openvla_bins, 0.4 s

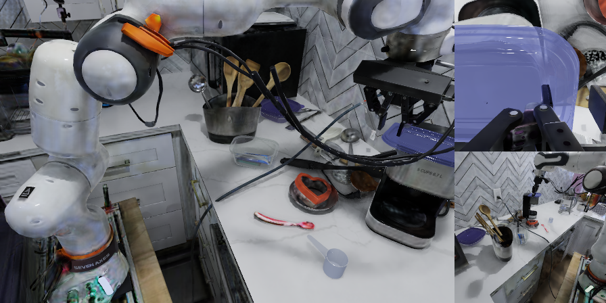R 358 -53 605, 18 72 67, -70 -39 60, 36. Camera 574, -1 -82 -57

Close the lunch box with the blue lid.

128 129 128 130 126 127 0
